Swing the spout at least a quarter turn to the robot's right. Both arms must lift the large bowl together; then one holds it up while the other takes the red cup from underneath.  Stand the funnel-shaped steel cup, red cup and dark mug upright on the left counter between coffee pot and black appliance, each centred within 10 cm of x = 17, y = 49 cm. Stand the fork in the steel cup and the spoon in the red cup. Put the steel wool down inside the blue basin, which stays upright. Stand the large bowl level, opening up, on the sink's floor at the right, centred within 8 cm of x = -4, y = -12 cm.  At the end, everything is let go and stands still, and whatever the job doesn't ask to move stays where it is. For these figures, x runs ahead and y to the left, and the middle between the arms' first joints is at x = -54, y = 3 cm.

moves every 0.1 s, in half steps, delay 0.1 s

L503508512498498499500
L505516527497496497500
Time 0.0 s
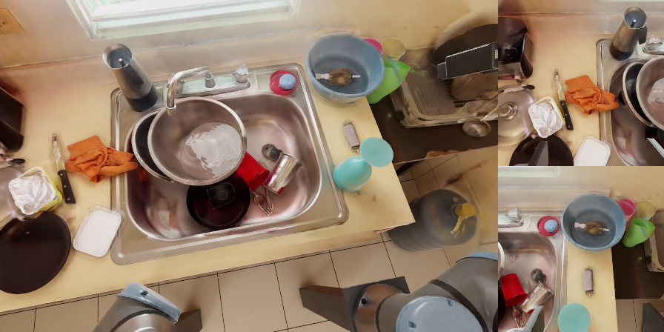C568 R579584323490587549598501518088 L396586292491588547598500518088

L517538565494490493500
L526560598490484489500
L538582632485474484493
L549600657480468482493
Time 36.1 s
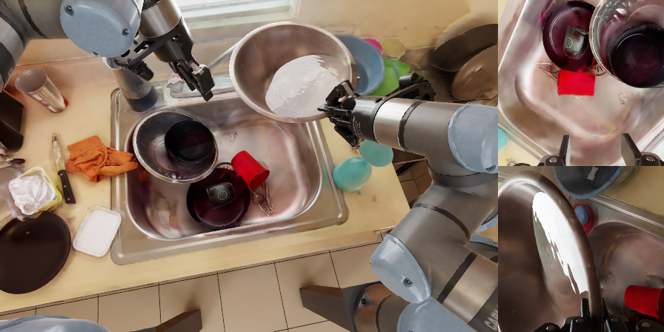C568 R542629336463571559539570440011 L476632345522597492437520575051

R704480583499514502490 L575638471528628559516
R713488564499514502490 L575640480518630561518
R718494552500514500490 L577644485510628564517
R708498540500512500490 L577646491500628566517
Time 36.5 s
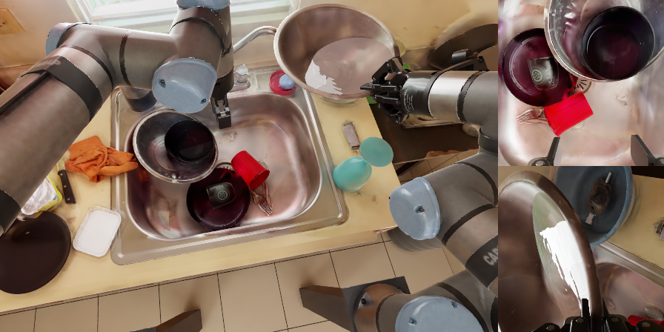C568 R566626346466571561535570438011 L485649341496600500483499598067

R698502534500510500490 L578650494495626568516
R659504527500508500490 L576654497485622570512
R623504524 L575660499480620572511
R580504517 L570664501475610570506
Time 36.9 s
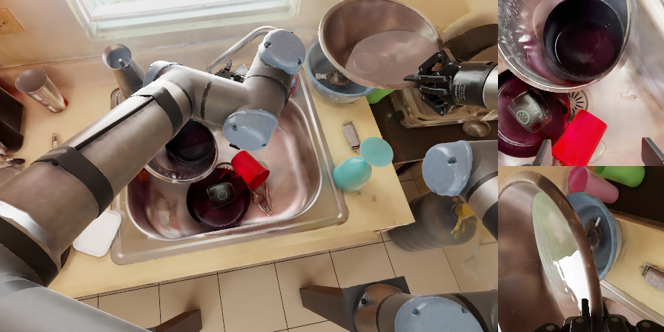C568 R589626351468571563532570437011 L494667340470595508535503594083

R548504511 L566664504471602568505
R526504505 L555654501473584558500
R513504501 L542642499475570550500
R506502501 L528612497482548536500
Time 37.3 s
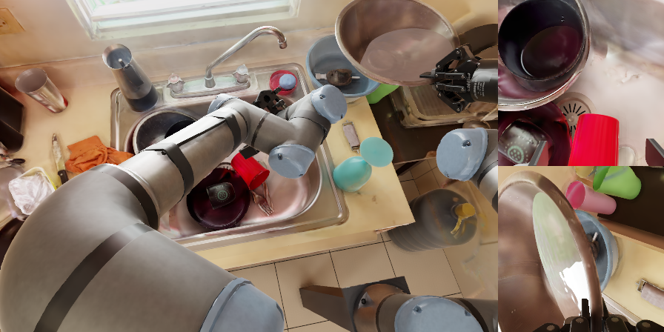C568 R597626353469571563532571437011 L501686341450585516567526570088

L515584496487532525500
L508554497492518514500
L503532499497510507500
L500516500498506504500
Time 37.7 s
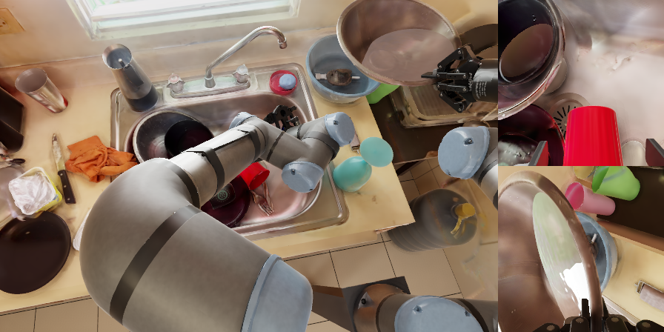C568 R597626353469571563531570436011 L504698340443580519573540556088

L500506500
hold
hold
hold
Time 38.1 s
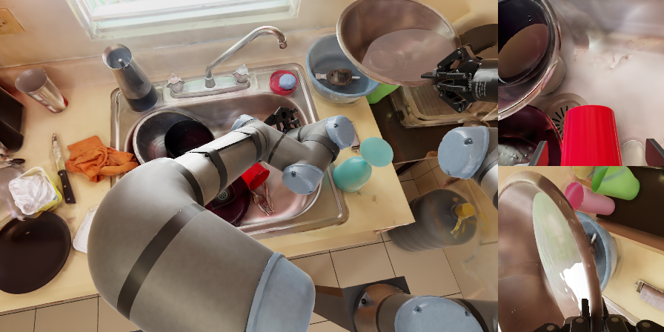C568 R597626353469571563531570436011 L504699340442579520574540555088

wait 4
L498508499
L495516496
L489538491
L482558483
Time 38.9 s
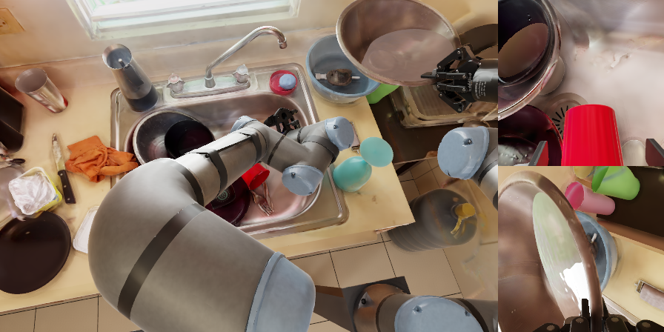C568 R597626353469571563531570436011 L504700340442579520574540554088

L474574479
L469586477
L471580478
L473572481
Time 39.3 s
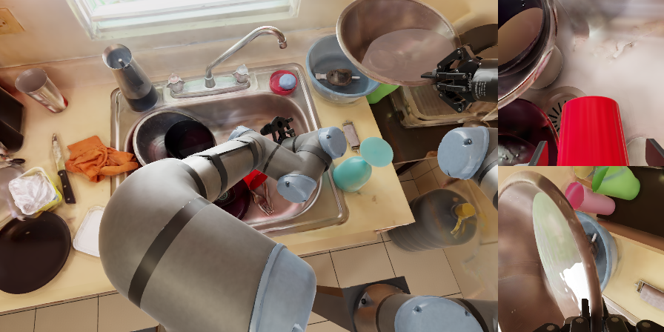C568 R597626353469571563531570436011 L501708337442579520574540554088

L480554486
L484540491
L490524493
L493514497
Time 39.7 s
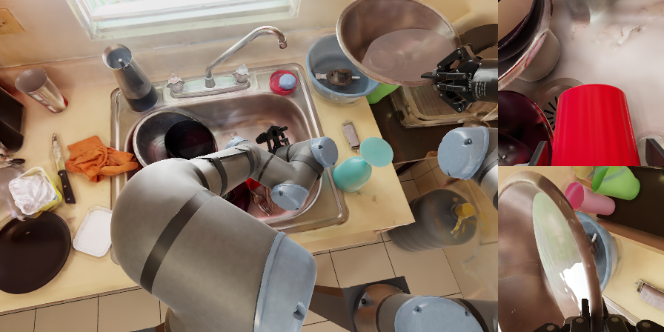C568 R597626353469571563531570436011 L499715335442579520574540554088

L496508498500500500460
L498504499500500500460
L497502501500500500460
hold
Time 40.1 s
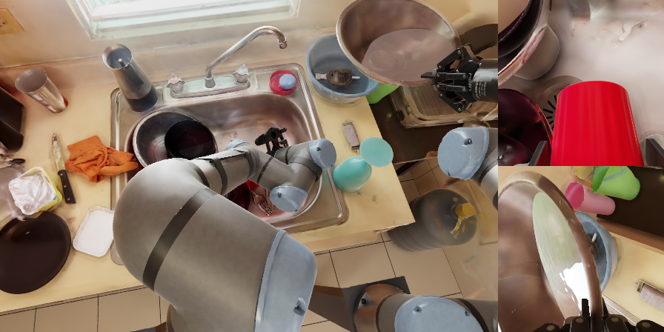C568 R597626353469571563531570436011 L498716335442579520574540554082

L499500502500500500460
L500500500500500500460
L502494501500500500460
L505488502
